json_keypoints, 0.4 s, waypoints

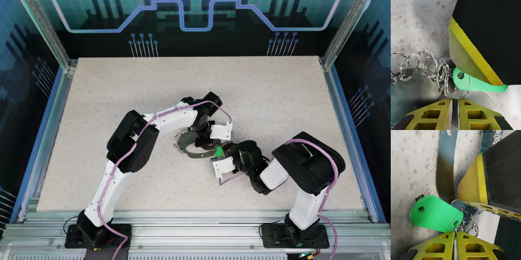R 308 -106 19, 72 45 -53, 46 26 85, 3. L 322 -59 14, -8 -34 -94, -99 12 4, 7. Camera -159 -2 953, 50 1 -86, 0 -100 -1
{"right": {"points": [221.7, -160.0, 82.0, 302.7, -108.6, 9.1, 313.4, -102.7, 28.7]}, "left": {"points": [332.0, -17.4, 126.4, 308.8, -57.1, 14.7, 335.7, -60.4, 13.6]}}

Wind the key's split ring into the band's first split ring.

{"right": {"points": [222.2, -161.0, 81.9, 303.2, -107.9, 10.4, 312.3, -102.6, 27.4]}, "left": {"points": [333.9, -21.1, 134.9, 314.2, -66.2, 24.6, 341.3, -69.5, 24.5]}}
